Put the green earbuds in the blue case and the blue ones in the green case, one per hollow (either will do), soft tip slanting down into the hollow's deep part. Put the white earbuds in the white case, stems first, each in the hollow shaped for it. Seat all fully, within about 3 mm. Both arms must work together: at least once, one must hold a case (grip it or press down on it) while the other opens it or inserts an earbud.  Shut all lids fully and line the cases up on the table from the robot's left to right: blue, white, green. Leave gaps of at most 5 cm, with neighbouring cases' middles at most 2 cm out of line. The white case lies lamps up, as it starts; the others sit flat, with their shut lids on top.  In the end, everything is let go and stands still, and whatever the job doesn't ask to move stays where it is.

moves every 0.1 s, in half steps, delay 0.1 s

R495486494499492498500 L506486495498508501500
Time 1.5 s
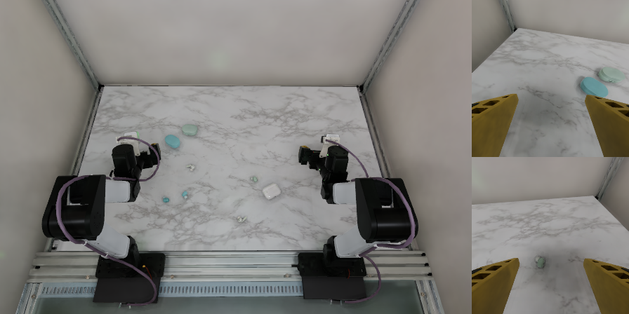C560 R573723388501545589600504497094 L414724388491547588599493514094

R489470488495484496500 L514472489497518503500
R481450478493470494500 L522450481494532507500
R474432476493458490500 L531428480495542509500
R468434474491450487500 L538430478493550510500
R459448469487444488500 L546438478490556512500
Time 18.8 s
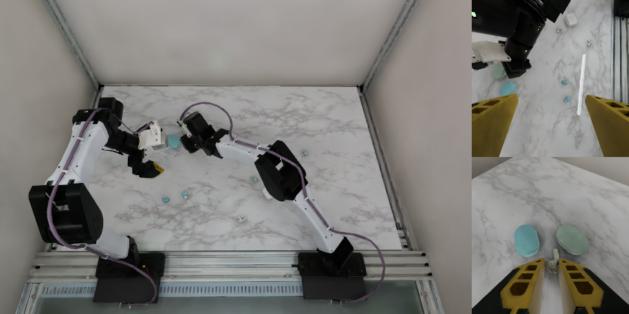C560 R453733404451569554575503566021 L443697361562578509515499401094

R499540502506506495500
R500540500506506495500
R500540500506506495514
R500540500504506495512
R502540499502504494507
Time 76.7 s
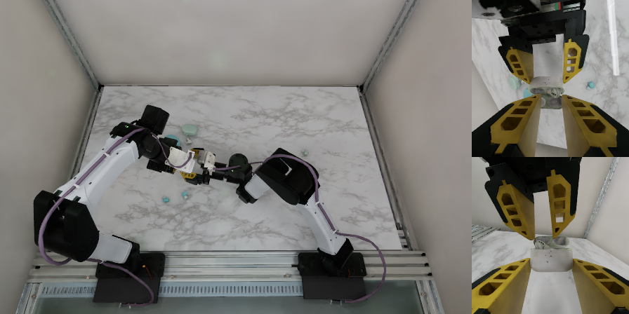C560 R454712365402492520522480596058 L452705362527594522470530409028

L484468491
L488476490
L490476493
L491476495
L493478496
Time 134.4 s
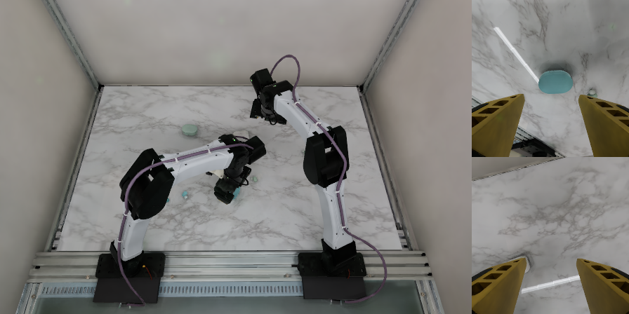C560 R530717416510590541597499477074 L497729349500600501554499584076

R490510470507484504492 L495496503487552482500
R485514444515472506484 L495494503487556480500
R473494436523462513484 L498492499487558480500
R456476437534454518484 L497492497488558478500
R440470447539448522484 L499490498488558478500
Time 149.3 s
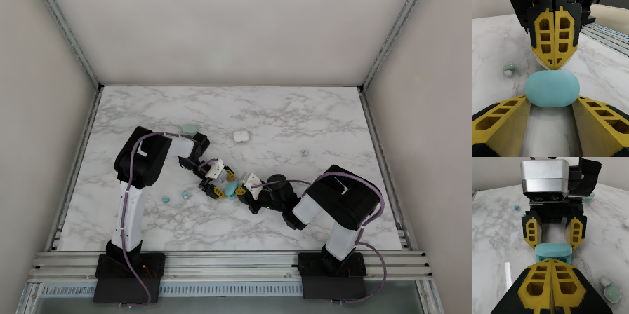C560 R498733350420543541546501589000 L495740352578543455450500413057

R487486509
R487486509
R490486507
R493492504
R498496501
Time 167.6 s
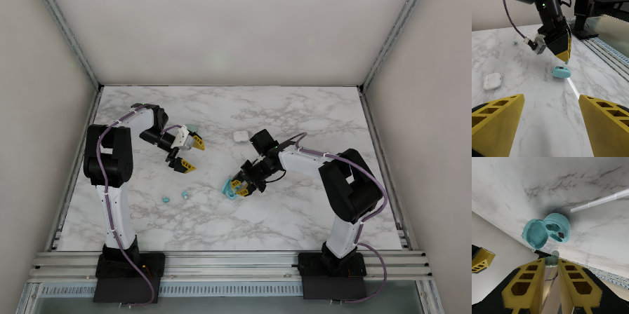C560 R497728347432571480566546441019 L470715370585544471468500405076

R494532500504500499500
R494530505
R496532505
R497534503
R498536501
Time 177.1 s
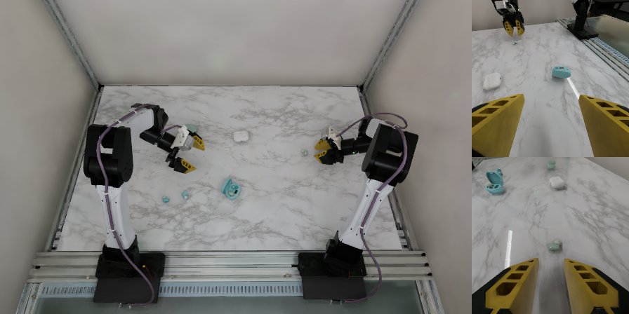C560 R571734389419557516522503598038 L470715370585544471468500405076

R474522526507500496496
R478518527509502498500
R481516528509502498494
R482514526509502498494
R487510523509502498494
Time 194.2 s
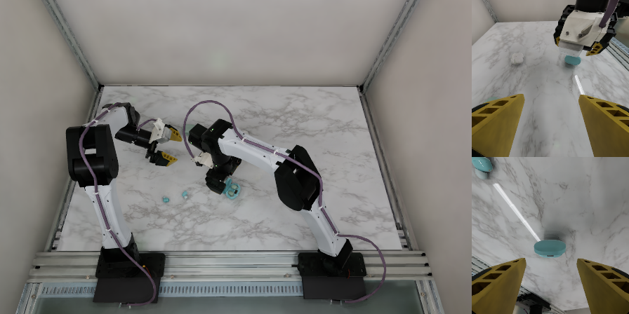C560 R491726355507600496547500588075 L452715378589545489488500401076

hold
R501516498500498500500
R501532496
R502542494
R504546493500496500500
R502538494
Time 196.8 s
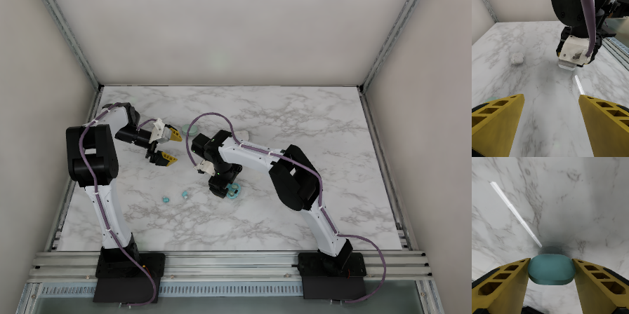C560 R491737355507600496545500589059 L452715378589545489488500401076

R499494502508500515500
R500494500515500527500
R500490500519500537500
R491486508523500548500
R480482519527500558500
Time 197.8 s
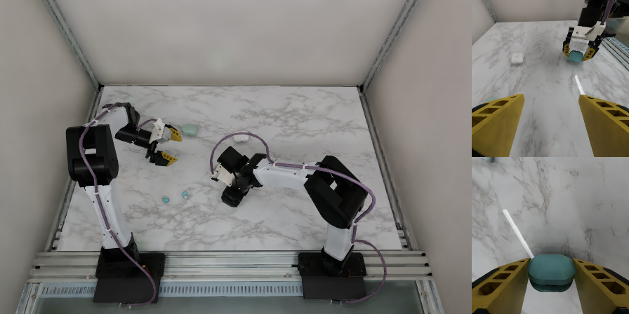C560 R496737350472595514545500590059 L452715378589545489488500401076

R473486528532500563500
R476488526530500563500
R483490522530500561500
R489492518527500558500
R496494513524502553500
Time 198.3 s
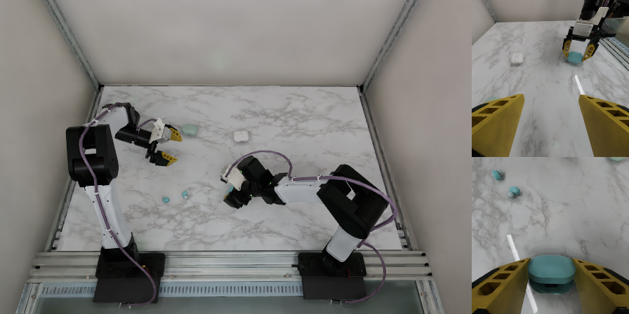C560 R493736352444578528544499590059 L452715378589545489488500401076

R501498511521502548500
R502500509518504545500
R504500507513504535500
R509502505509504526500
R512504503504504516500
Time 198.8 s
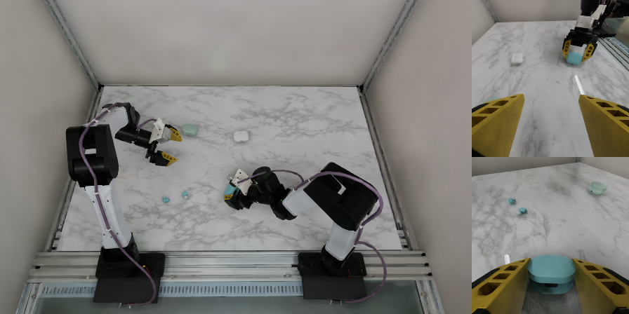C560 R492735353423552538543498590059 L452715378589545489488500401076

R512504501500504508500
R514504502496504505520
R514506502497504503520
R514504502497504503513
R507496504498504506500
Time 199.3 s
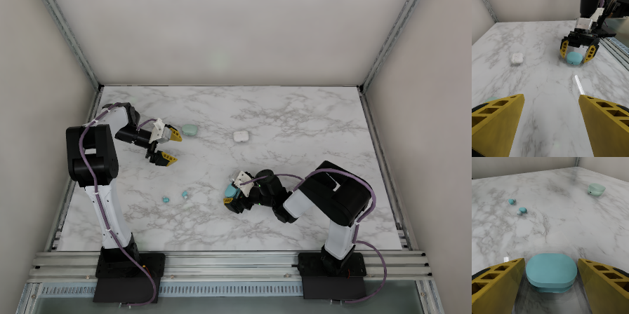C560 R493737352423551538544499590078 L452715378589545489488500401076

R498484508502502509500
R494482507504500509500
R499468502504500507500
R507460496
R514448494
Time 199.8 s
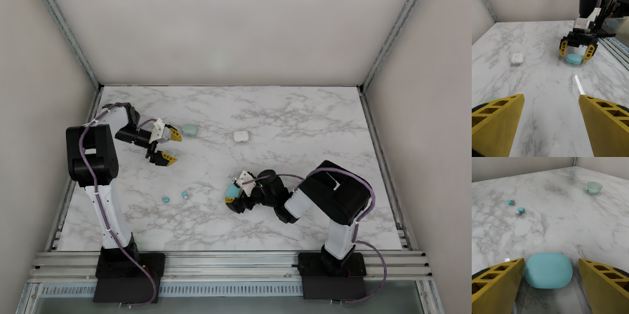C560 R494737353422549539545501589078 L452715378589545489488500401076

R517438492
R515462492
R512492487496498493500
R510514486493498490500
R510514488495498490500
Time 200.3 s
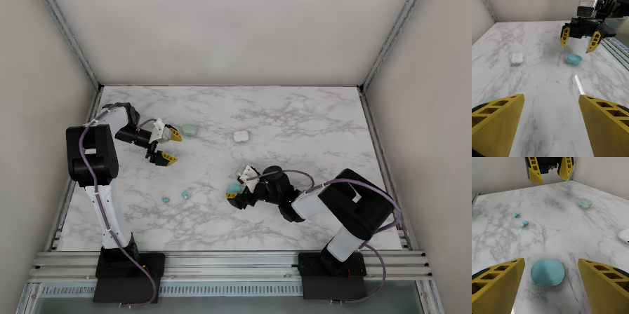C560 R495727353420544541545499589078 L452715378589545489488500401076

R507508492496498493500
R506504493497498495500
R504500495
R502496499
hold
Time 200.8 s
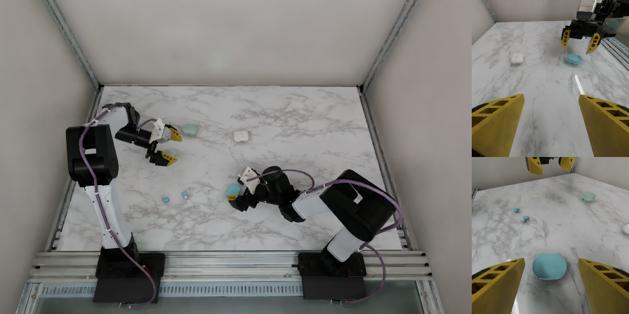C560 R496729352421548539545501589078 L452715378589545489488500401076

hold
hold
hold
hold
R514488487 L515506490502502507500
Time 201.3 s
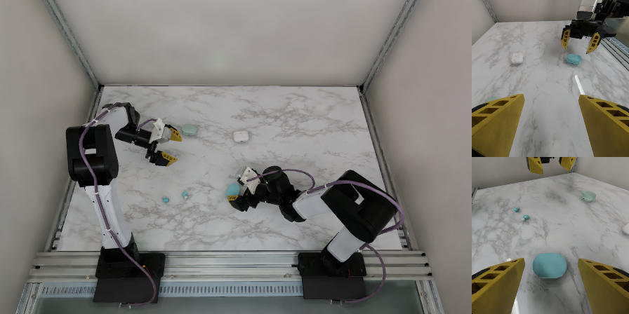C560 R497729351422549539545501589078 L452715378589545489488500401076

R531480473 L530512482504506516500
R550474456 L544518469509510526500
R561476449 L558512465516514532500
R559486448 L556500473522512531500
R559492446493498494500 L552500478523510534500
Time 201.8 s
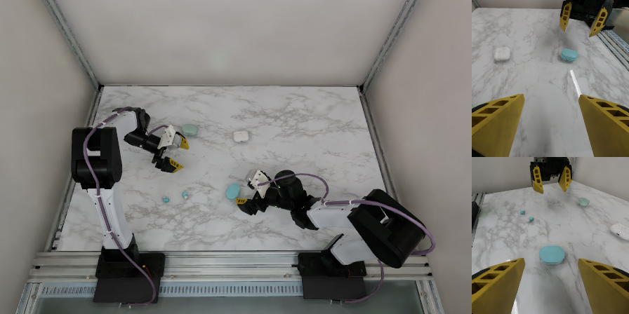C560 R504722346420544541545499589078 L458719373583553483482496402076

R561496441492498493500 L552508478523508536500
R557506446490498491500 L545510480520508533500
R556510443488498490500 L554512478523510536500
R559518442485498487500 L559512477524510538500
R546526451483498487500 L544508484522506531500
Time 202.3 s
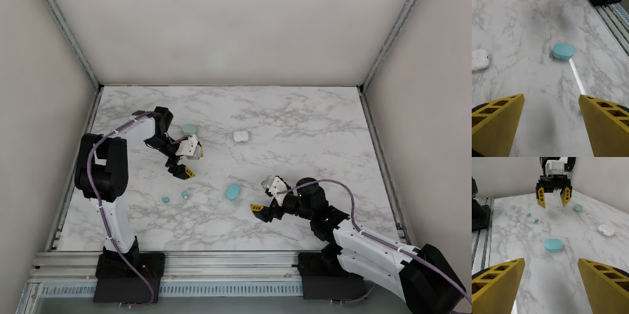C560 R514714338419541543546496589078 L468722367570569480474498403076

R540528455482498489500 L549506483524506532500
R536532456481496488500 L549508483525506534500
R528528467484498489500 L538504490523504528500
R521516471490496493500 L549502483525506528500
R514514475490496493500 L547500489525506528500
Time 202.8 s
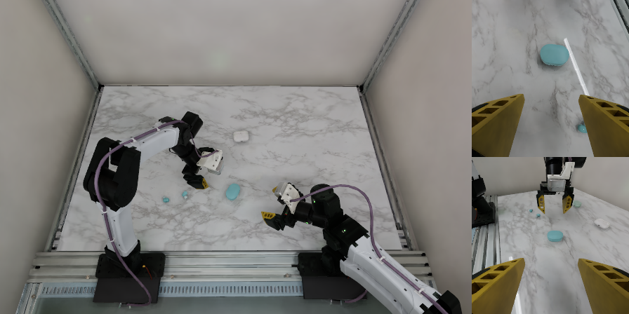C560 R522712331420543543546497589078 L480727358548584477463496407076

R512514481489498495500 L540496499526504524500
R506506487493498496500 L546492499525504520500
R502502494 L541492508524502517500
L538494507520502516500
R498496499 L531496507518500511500
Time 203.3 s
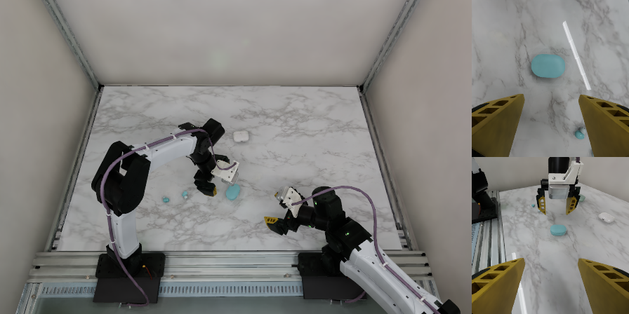C560 R524715329421547540545499589078 L487728353533593482458497409076

R498494499 L524502505513500512500
R498494501 L518506501511500512500
R498492501 L520504502509502511500
R498492501 L521502500509502511500
R499494502 L518500501508500509500
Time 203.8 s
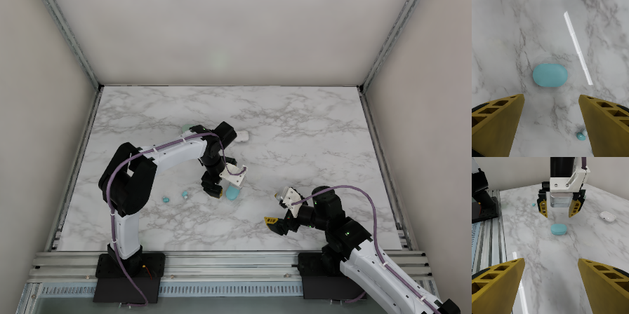C560 R524715329421547540545500589078 L490729352527595485456498410076

L518500501510500507500
L519500499510500507500
L516498501508500507500
L513498504507500504500
L508496507508500502500
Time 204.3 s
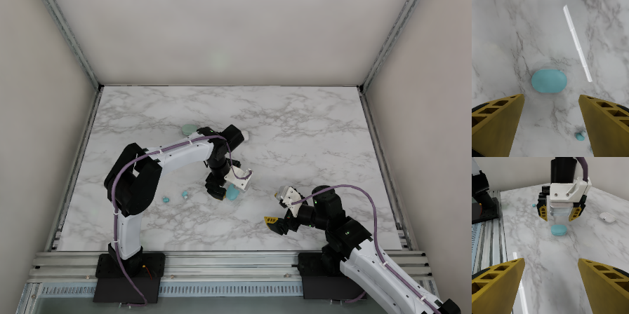C560 R524714329421547539545500590078 L493730351521597486455497411076

L508496509508500500500
L508496507506500500500
L510496507506500500500
L510496507506500500500
L509496505
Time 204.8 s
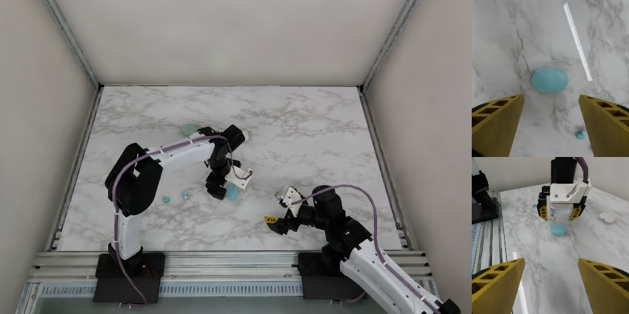C560 R524714329421547540545500589079 L493730351520597487455497411076

L505498504
L503500505
L503498505
L503498503
L505498504
L503498503
L503498503
L503500503
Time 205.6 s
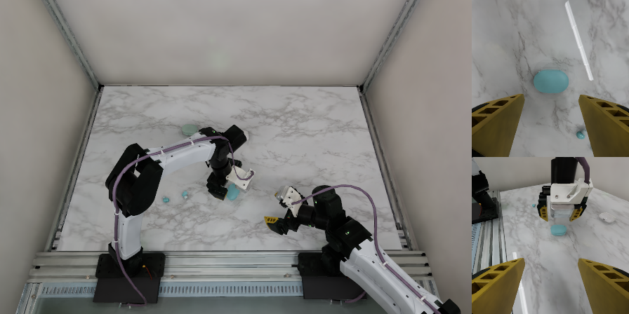C560 R524714329421547540545500589079 L494730352520597488455498411076

hold
hold
hold
hold
L505514497499500498500
L510530493
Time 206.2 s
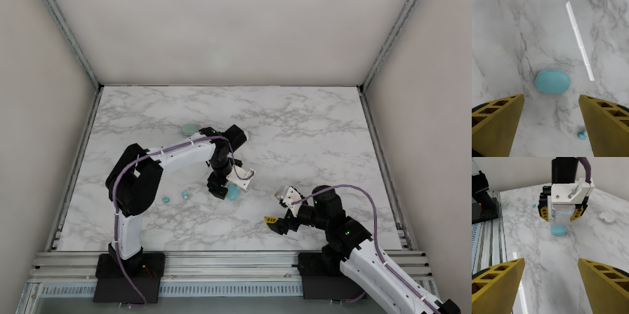C560 R524714329421547540545500589079 L494730352520597489455499411076

L511540491499502498500
L509550484
L504552480493502502495
L503546482493502502495
L501540484494502500494
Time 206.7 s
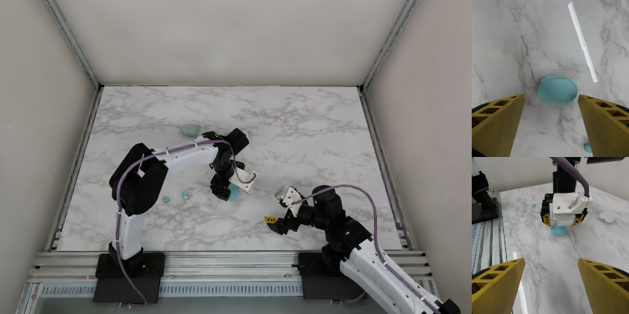C560 R524714329421547540545500589079 L497734352522597491455502411074

L501540484494500500494
L499540483493500502494
L498538485495500503495
L496538486
L494536486495502503500
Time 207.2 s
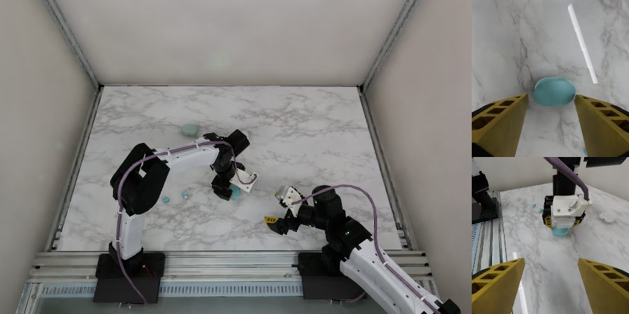C560 R524714329421547540545500589079 L498735352523597490455502411064

L491532487494502505500
L491522487494502505500
L493516488495502503495
L495508490498502501495
L496504493498500501494
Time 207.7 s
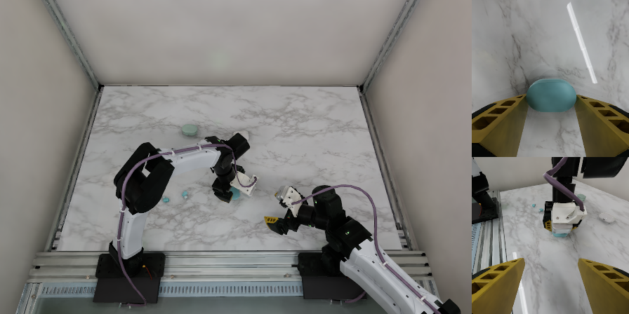C560 R524714329421547540545500589079 L497739351522597489455500411061

L498502493498500501494
L498502493498502501495
L498502493498502501495
L497494495498500501507
L497486495
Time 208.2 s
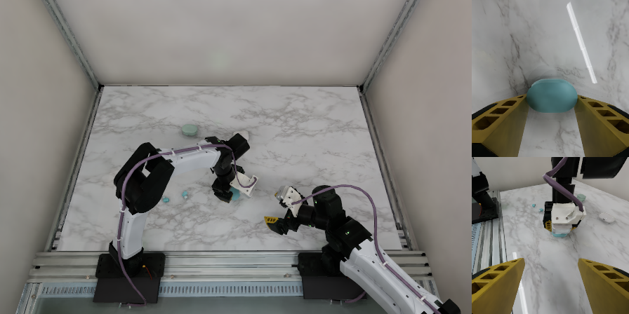C560 R524714329421547540545500589079 L497739351522597489455500411060

L497468495
L497450495
L497450495
L500452500
L504454507
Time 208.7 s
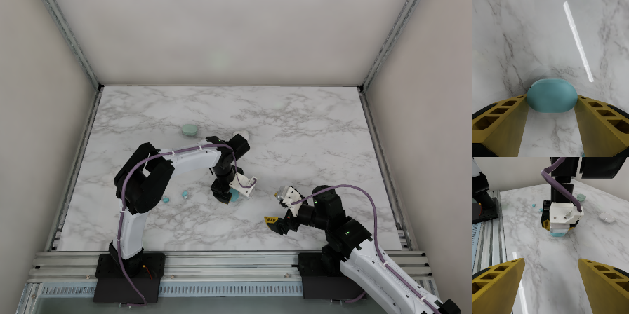C560 R524714329421547540545500589079 L496739349519597486454496411060

L507456510506500493500
L509456511506500493500
L511456514506500493500
L511458514506500493500
L507466510506500493500
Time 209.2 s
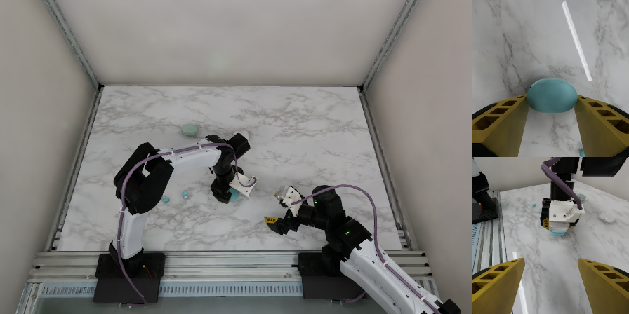C560 R524714329421547540545500589079 L496736349519597486454496411060

L503480505
L498496499
L498506499
L498506501
L499506502
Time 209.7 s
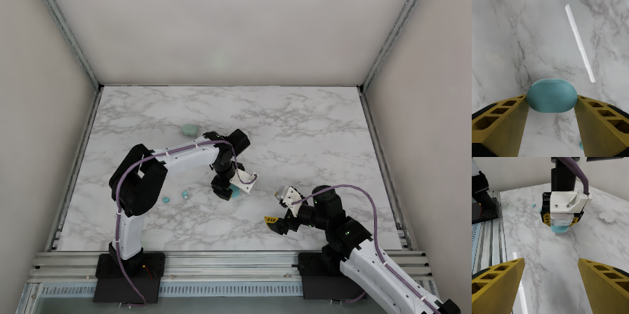C560 R524714329421547540545500589079 L497732350522597488454500411060

L499506502
L500506500
L500506500
L499506502
L499506502
L500506500
L497504510500490500500
L494504519498482499500
L492504535500468500500
L490504549500454500500
L489502559500446500500
L492502564502442499500
L493502569504442499500
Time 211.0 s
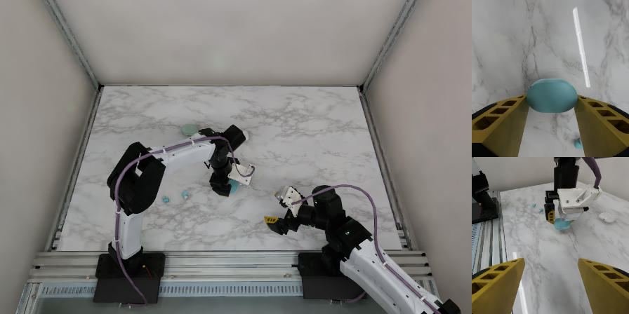C560 R524714329421547540545500589079 L494732355523597491472497404060

L494504571504440501500
L493506573504440501500
L491508574504440501500
L487512573503438503500
L487510573505438504500
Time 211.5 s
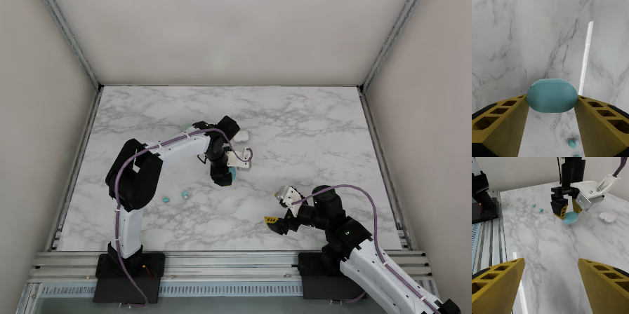C560 R524714329421547540545500589079 L492731364525597498504497400060

L488510576506438502500
L488508576506438502500
L488508578506438502500
L488508578506438502500
L486510577506438502500
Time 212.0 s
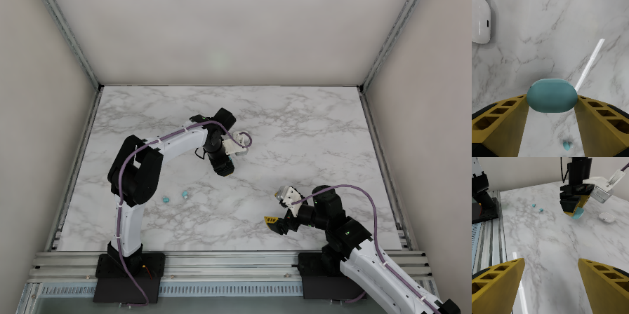C560 R524714329421547540545500589079 L490731373524597505534497406060

L484510577505438504500
L484510577505438504500
L482510576505436504500
L477510570503436505500
L474512567503436505500
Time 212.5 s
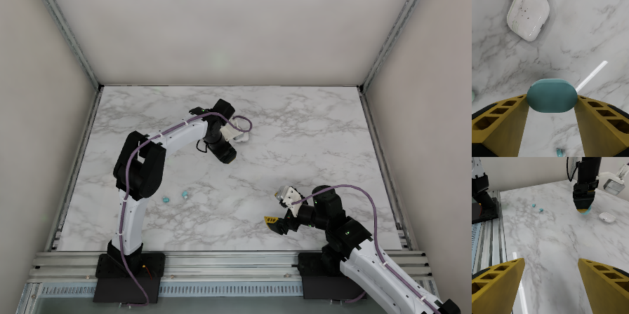C560 R524714329421547540545500589079 L489730385521597514563497422060

L473514565502436507500
L469516562500436506500
L469516564500436506500
L467516563500436508500
L466514561500438508500
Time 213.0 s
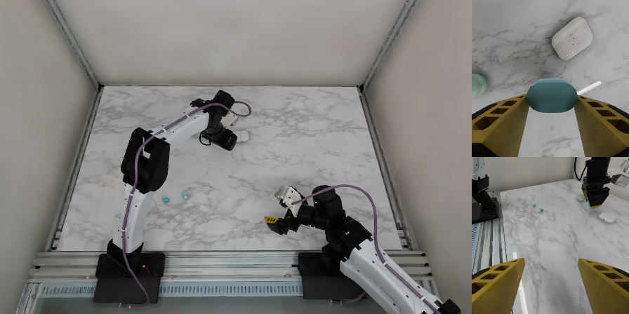C560 R524714329421547540545500589079 L487730397516597521587496451060

L465516556500438508500
L465518548498442508500
L464518544497446510500
L466520538497454510500
L468524530499460510500
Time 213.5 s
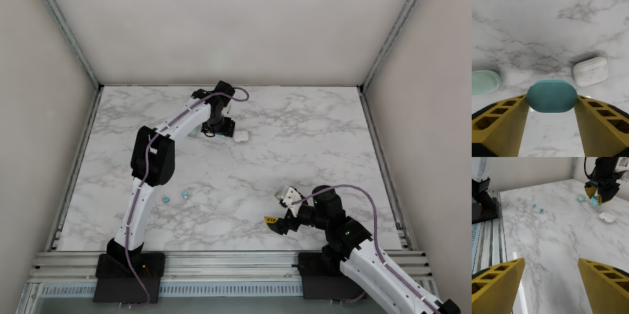C560 R524714329421547540545500589079 L485729407509597524598496479060

L469534522499468510500
L472542517499474510500
L477548516501480511500
L478550517502486509500
L480550517504488509500
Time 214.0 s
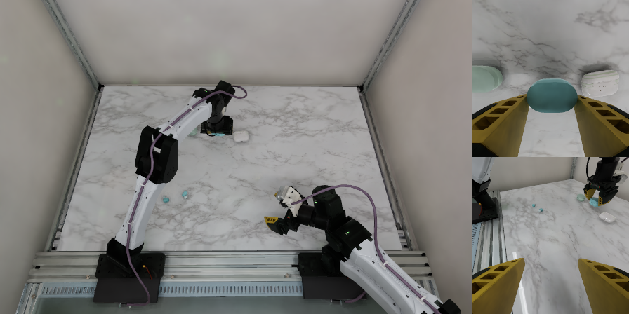C560 R524714329421547540545500589079 L483732409505597523600496492060

L481552515504490509500
L481550515504490509500
L483546516504492507500
L483538516504492507500
L483534516504492507500
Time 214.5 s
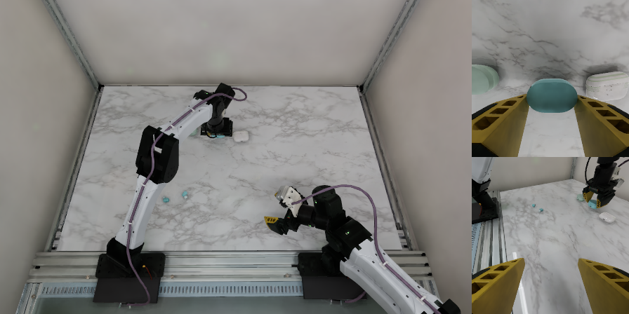C560 R524714329421547540545500589079 L483735409504597522600497493060

L483532516504492507517
L483530516504492507517
L484530512502492507511
L488524507500496506500
L493512502
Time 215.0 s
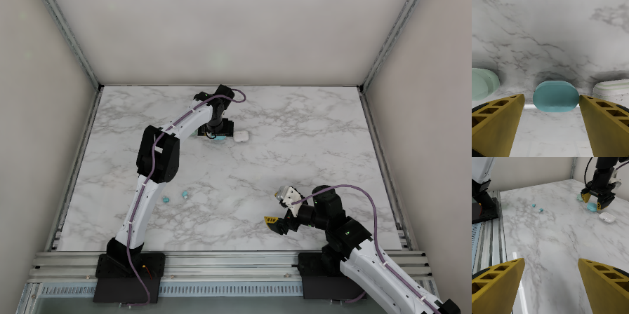C560 R524714329421547540545500589079 L481738410502597524600499496076

hold
L501478496
L502460492
L501442490
L503422488
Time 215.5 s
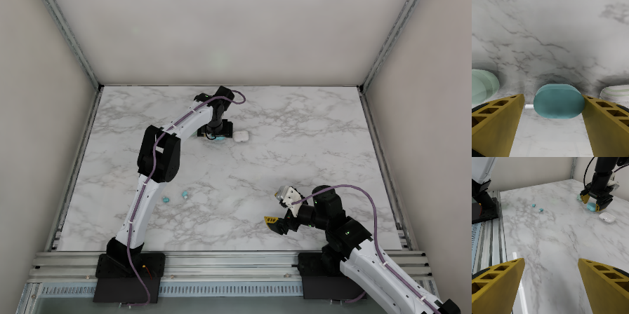C560 R524714329421547540545500589079 L480740411500597524600501497076

L505426491
L504436493
L503448490
L502450492
L506450495
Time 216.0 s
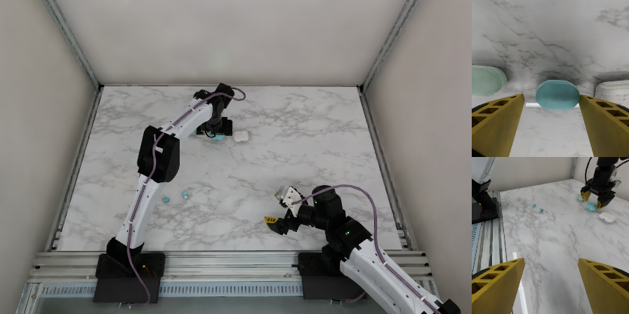C560 R524714329421547540545500589079 L480736410499597523600502497076

L506450495
L505454497506500495500
L502464499
L502470499
L503484497
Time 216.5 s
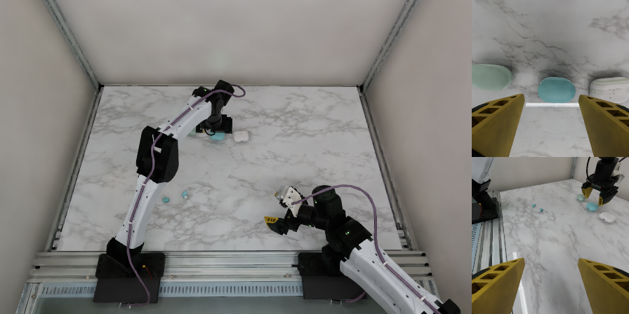C560 R524714329421547540545500589079 L480731410500597524600501498076

L501500496
L500514494
L500516494
L502514494
L502508499
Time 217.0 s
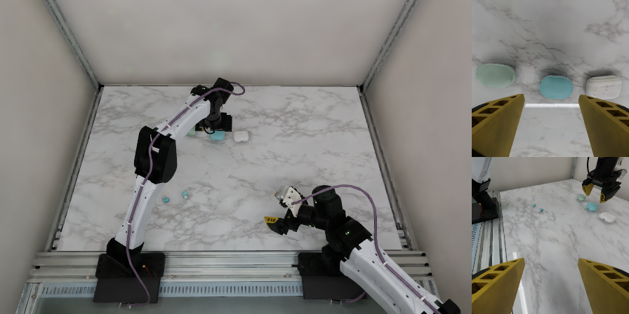C560 R524714329421547540545500589079 L480729410500597525600500498076

L502508499
L502506501
L504504501
L504502501
L504502501
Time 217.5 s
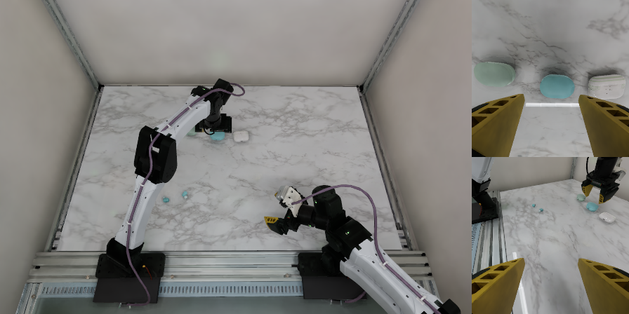C560 R524714329421547540545500589079 L480730409500597524600501498076

L491496502509502498500
L479492502517504499500
L460480507532504497500
L454454530552506494500
L449442548565508492500
L444444563573506492500
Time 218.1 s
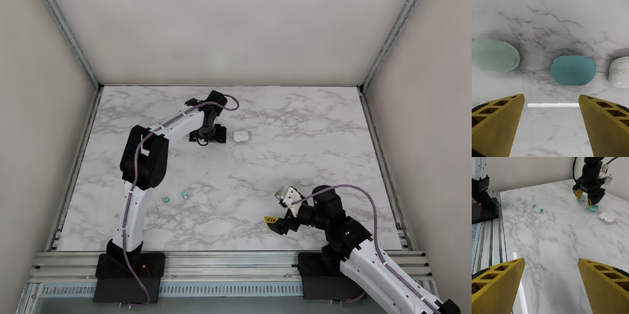C560 R524714329421547540545500589079 L473733402500596529600501496076

L443456567573506492500
L447466566571506493500
L467464563559506496500
L473460563556504495500
L480456561552504494500
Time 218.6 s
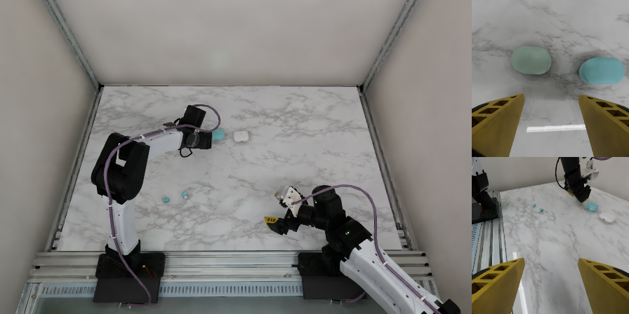C560 R524714329421547540545500589079 L462734403504584554600500493076

L475462551547504495500
L480460546538502497500
L485460544536502498500
L488460540534502497500
L484466535532500499500
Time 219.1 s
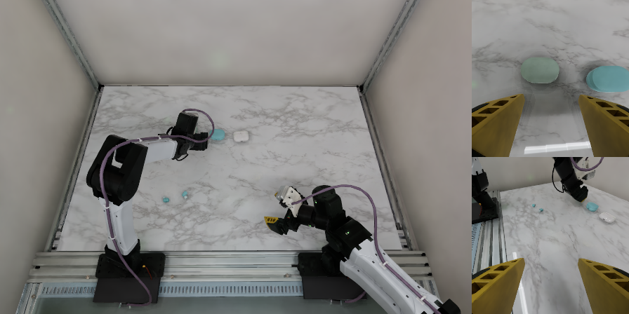C560 R524714329421547540545500589079 L459735406507575566600499490076

L480470532530500498500
L480468532530500498500
L483470530530500498500
L487466530525500499500
L493464531521500498500
